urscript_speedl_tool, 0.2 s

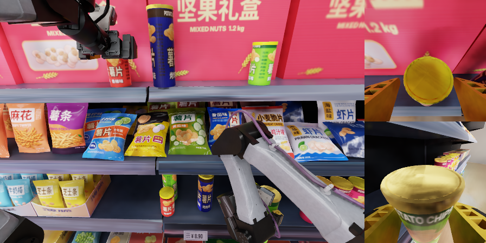R 288 526 436, 77 18 61, 62 -1 -78, 69. L -201 16 543, 3 35 94, 100 1 -4, 93. Camera 385, -1 40 92, 100 2 0

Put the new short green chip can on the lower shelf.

speedl(in_tool([0.000, 0.000, 0.000, 0.00, 0.00, 0.00]), a=5) # right
rq_move(95) # right
speedl(in_tool([0.000, 0.000, 0.000, 0.00, 0.00, 0.00]), a=5) # left
rq_move(1) # left
